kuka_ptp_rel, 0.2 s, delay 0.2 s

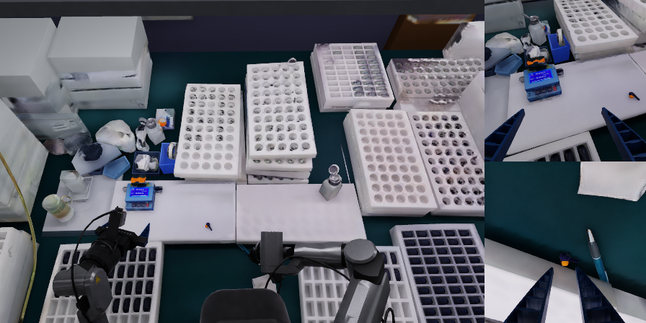R joints -72 -50 91 -105 132 -63 -26, 391 -122 39, 30 0 -95, -38 92 -12, 30. L joints -6 18 29 -126 -134 -80 -68, 437 317 218, 80 -21 -57, -26 -97 0, 101. Camera 46 -15 1302, 49 -3 -87, -3 -100 2

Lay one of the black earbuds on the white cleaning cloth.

R: PTP_REL {A1 0.40, A2 0.68, A3 0.20, A4 1.36, A5 0.29, A6 0.69, A7 -0.31}
